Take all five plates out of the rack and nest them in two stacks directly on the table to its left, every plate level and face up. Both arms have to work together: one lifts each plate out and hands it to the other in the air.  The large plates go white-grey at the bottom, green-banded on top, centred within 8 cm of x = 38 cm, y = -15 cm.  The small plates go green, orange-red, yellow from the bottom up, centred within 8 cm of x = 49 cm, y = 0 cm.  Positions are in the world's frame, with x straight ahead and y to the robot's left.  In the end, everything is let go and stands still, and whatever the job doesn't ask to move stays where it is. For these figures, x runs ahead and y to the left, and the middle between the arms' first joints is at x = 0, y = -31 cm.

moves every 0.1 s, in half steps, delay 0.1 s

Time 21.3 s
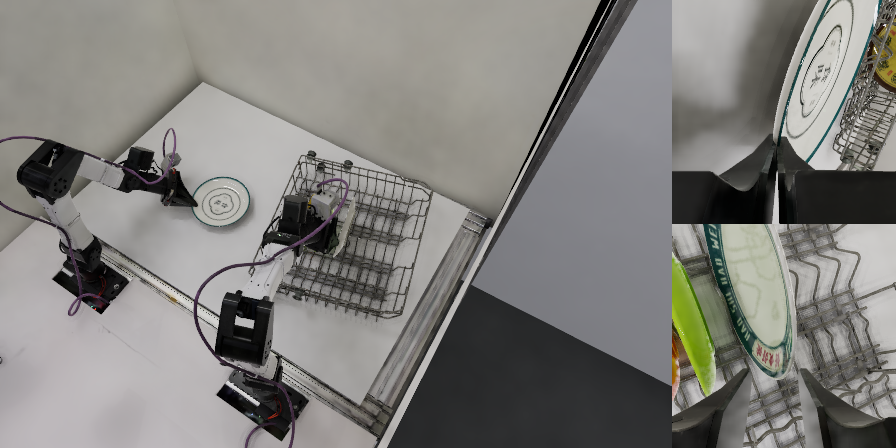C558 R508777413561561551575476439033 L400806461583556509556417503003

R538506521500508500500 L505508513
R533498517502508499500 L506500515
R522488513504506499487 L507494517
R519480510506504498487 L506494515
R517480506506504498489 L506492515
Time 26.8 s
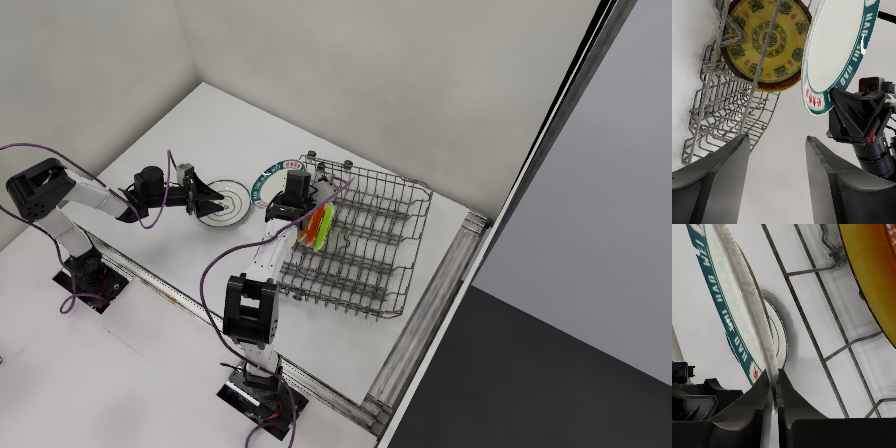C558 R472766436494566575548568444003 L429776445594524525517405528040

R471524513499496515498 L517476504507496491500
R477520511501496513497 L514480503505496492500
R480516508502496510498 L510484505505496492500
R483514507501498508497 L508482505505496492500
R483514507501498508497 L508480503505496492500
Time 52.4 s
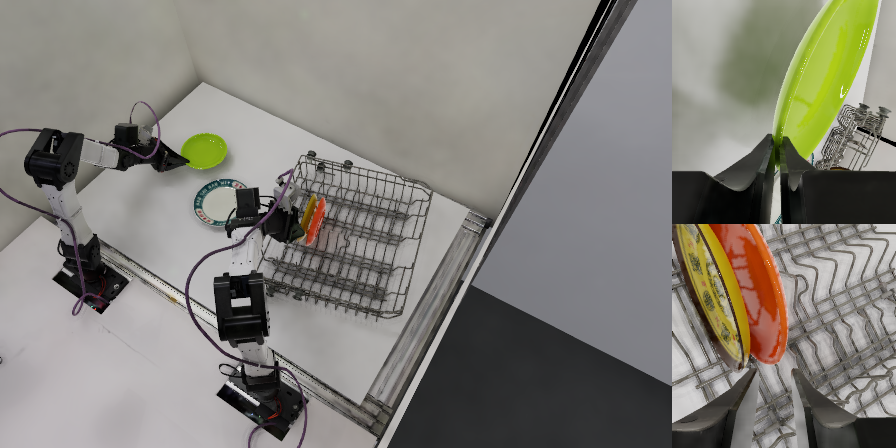C558 R485779420568556547570471434023 L387802503566555551546417531005

R544520530496514500500 L493532505492498501496
R544510535497514499500 L496526506494498500496
R533500530502510499500 L498514507
R527496524502508499500 L499508509
R515492518502506499492 L499502509
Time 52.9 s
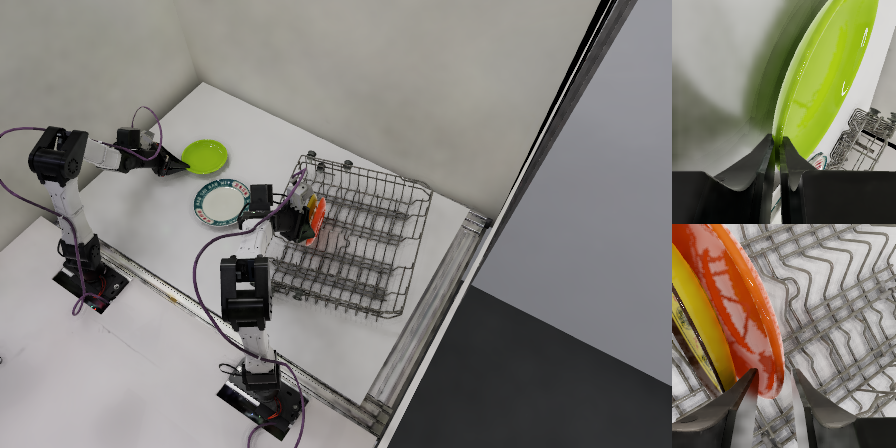C558 R492785423571559539565468431023 L386807502565558548546419536005

R511488517504504499492 L500500511
R508486514504502499494 L500498511
R509486512 L499498509
R509486512 L499498509
R507486512 L499498509
R498486511504500499493 L501498508
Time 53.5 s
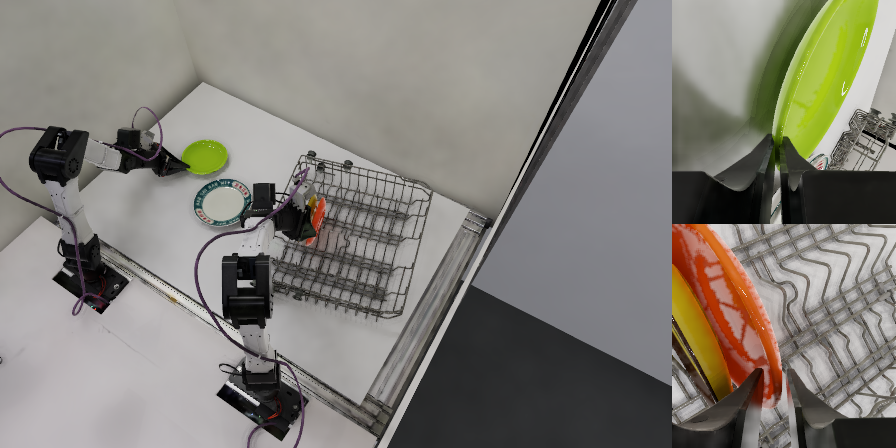C558 R493785424571558539564468430016 L386807502565558548546419536005

R491488510504498499493 L501496508
R493494503502498499485 L502494506500500500514
R496496501500500500490 L502492506502500499510
R498496501500500500495 L502492506502500499509
R496498501500500500495 L501496504
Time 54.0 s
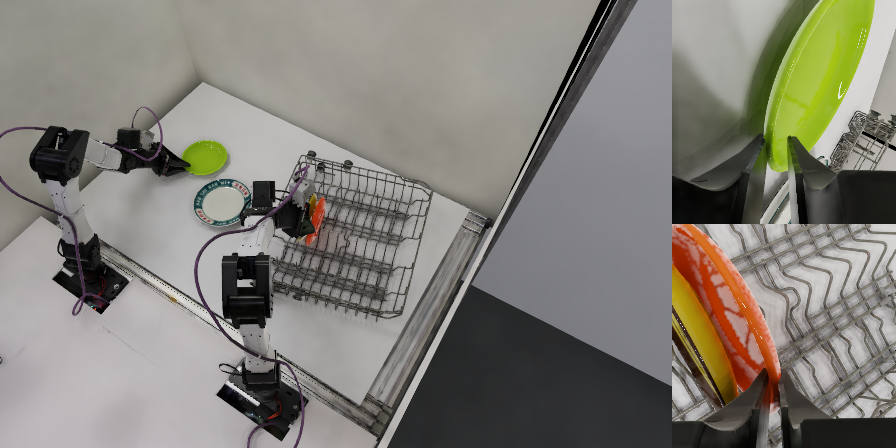C558 R493784425571558540564469430005 L386807503565558549546418535016

R496496501500500500495
R496496501
R497490499502500499495 L496496495
R497484499506500500495 L492494490
R502464493513500499495 L481484484500496500500
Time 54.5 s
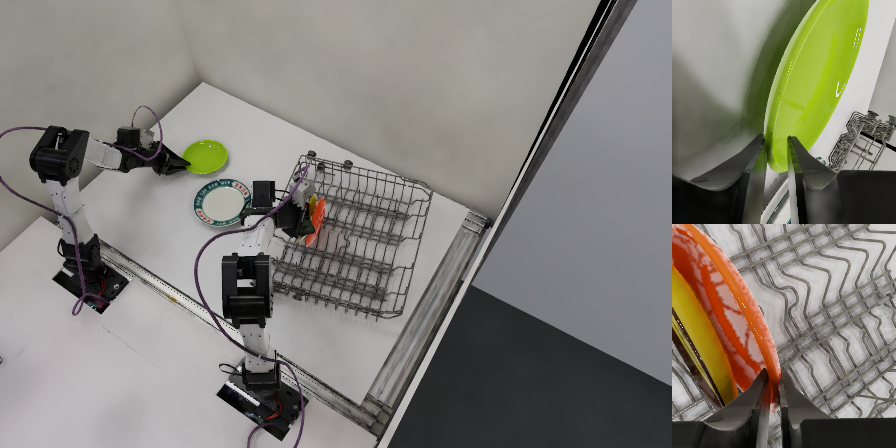C558 R493784425571558539564468430005 L386807504565557549545418535016

R504444488517502500495 L471476475502494499500
R511416479525504499495 L474466456
R516396470532506498495 L485460444500498496500
R519404467530506499495 L496464446
R532414466526504507495 L513472439495506493525
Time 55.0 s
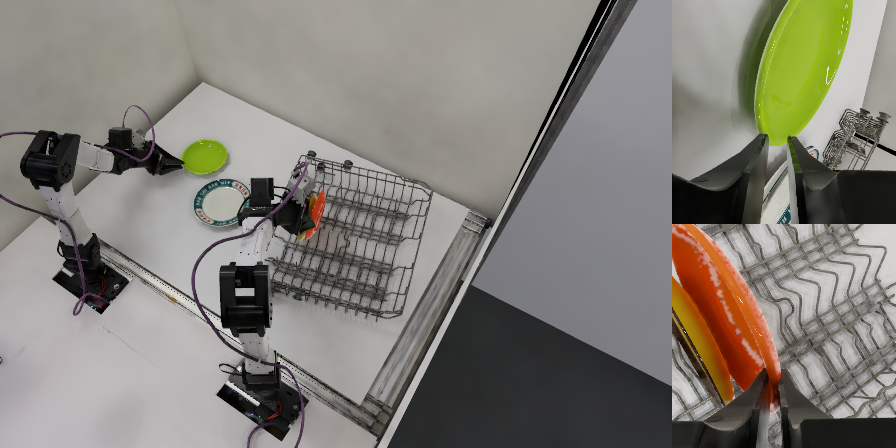C558 R493771424571553546564477427005 L383800500565554553543416533016

R543428468520502514495 L526478430492510490525
R549438470517500517495 L534482422489512489519
R548430481521494522495 L546478413489514487500
R543414496527488526495 L556472412490516487500
R534412506531486524495 L549474421491514488500
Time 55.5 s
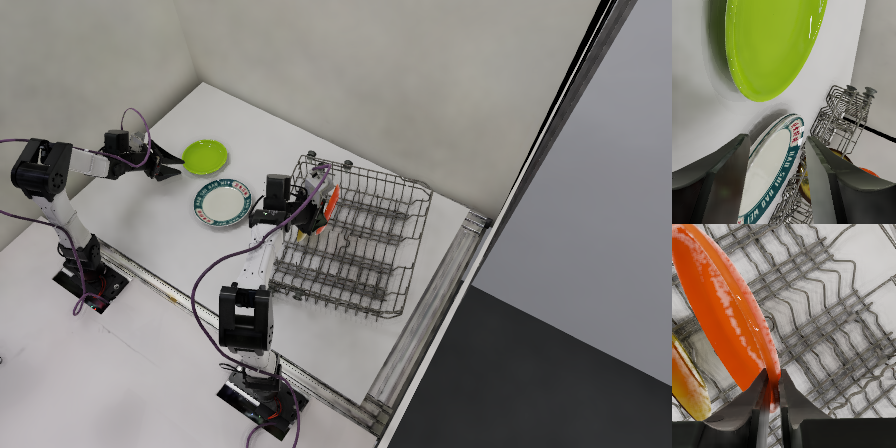C558 R503761419568556548563491423005 L387795491570551550539414533040

R520416518532484528495 L549472423491514488500
R505430524531482531495 L551472422491514488500
R492444524525482527495 L545480429492512490500
R475458535525482531495 L550478425492512490500
R463474542521482537495 L550476425492512490500
